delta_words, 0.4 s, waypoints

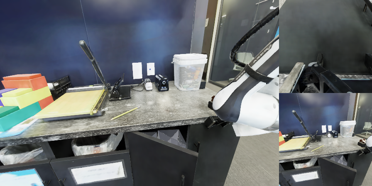R 355 390 461, -5 89 46, -99 1 -12, 76. Camera 329, -2 37 93, 100 6 0

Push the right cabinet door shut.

R right 3 down 10 away 10 tipnear 1 cw 1 close 1
